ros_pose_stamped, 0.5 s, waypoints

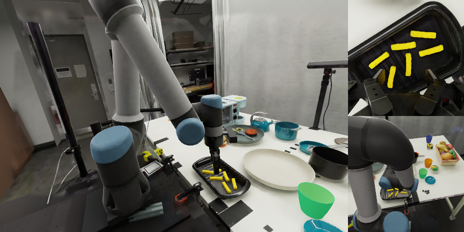R 356 -38 69, 0 0 -100, -59 -81 0, 69. Camera 9 -432 478, 41 86 -30, 87 -47 -14
pose: {position: {x: 0.3563, y: -0.0380, z: 0.0692}, orientation: {x: 0.951, y: -0.310, z: -0.002, w: 0.001}}
gripper: {position: 0.0692}

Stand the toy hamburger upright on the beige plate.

pose: {position: {x: 0.3626, y: -0.0340, z: 0.0806}, orientation: {x: 0.951, y: -0.310, z: -0.002, w: 0.001}}
gripper: {position: 0.0850}
